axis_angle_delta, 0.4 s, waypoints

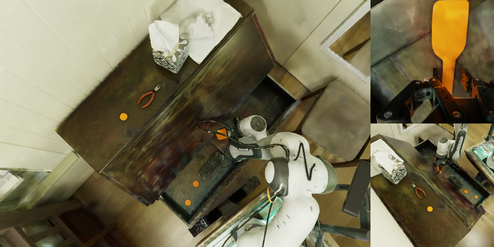R 431 -280 46, 12 3 -99, 93 -34 10, 39. Camera 408 80 1576, 14 -10 -98, -60 -80 0

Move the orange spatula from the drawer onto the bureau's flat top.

position: 0.2 -0.1 -1.2; rotation: -0.93 0.03 0.37 0.6; gripper: 4.0
